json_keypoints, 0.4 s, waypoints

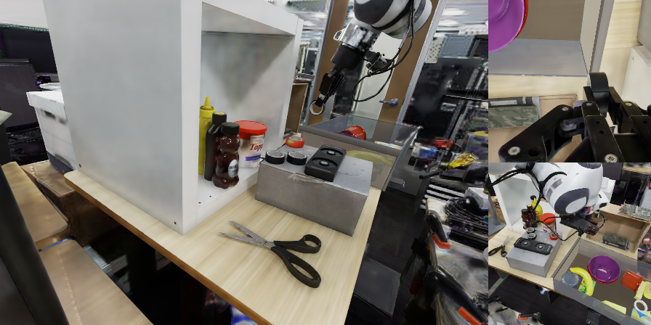R 509 -189 208, 31 6 -95, 6 100 8, 18. Camera 310 588 313, 46 -79 -40, -84 -54 10
{"arm": {"points": [471.8, -195.8, 322.4, 507.7, -207.9, 207.0, 509.8, -170.4, 209.9]}}

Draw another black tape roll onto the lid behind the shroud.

{"arm": {"points": [462.9, -148.0, 324.6, 486.8, -138.6, 206.9, 488.7, -118.9, 210.6]}}
